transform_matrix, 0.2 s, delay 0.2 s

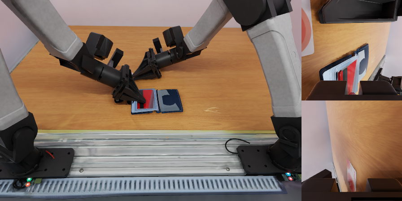R 327 63 15, -6 93 -36, -1 -36 -93, 12. L 192 38 29, 2 -84 -54, 3 -54 84, 0. Camera -196 31 425, 70 -3 -71, -3 -100 2
right matrix: 0.998 -0.009 -0.064 0.327 0.056 -0.363 0.930 0.063 -0.032 -0.932 -0.361 0.015; gripper: 0.012
left matrix: 0.999 0.033 0.019 0.192 0.034 -0.539 -0.842 0.038 -0.018 0.842 -0.540 0.029; gripper: 0.000

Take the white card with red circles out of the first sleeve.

right matrix: 0.999 -0.012 -0.051 0.328 0.044 -0.368 0.929 0.047 -0.030 -0.930 -0.367 0.022
left matrix: 0.999 0.043 0.022 0.189 0.042 -0.560 -0.828 0.043 -0.024 0.828 -0.561 0.021
